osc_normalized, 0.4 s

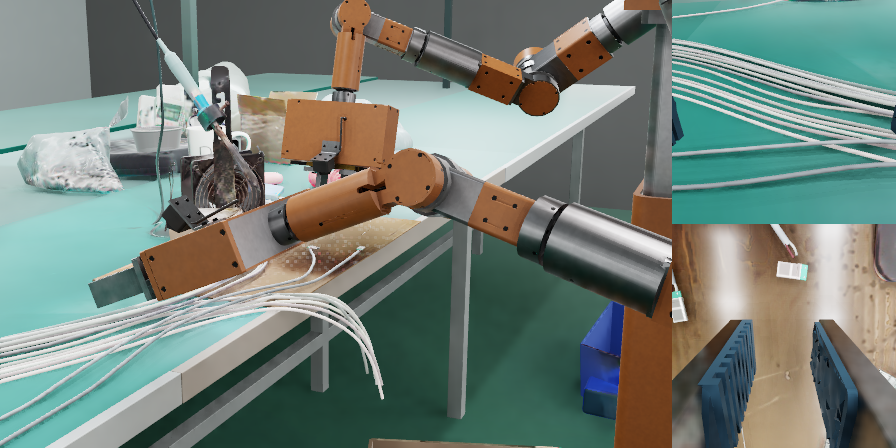R 497 -84 42, 2 25 -97, 100 -2 1, 24. L 462 404 90, 92 2 -39, 2 -100 -2, 88. Camera -42 1061 338, 41 -88 -24, -91 -42 0

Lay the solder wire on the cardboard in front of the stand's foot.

[-0.049, -0.533, -0.011, -0.298, -0.060, 0.642, 0.45, 0.000, 0.000, 0.000, 0.000, 0.000, 0.000, -1.00]
